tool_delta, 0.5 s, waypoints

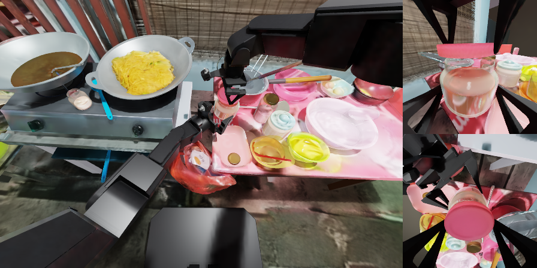R 109 412 421, 0 100 0, -11 0 99, 85. L 93 489 404, 77 -1 64, 64 1 -77, 97. Base. Camera 491, 1 86 51, 100 -1 0

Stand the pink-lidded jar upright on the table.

R489437505500500500478 L496517362500500500479
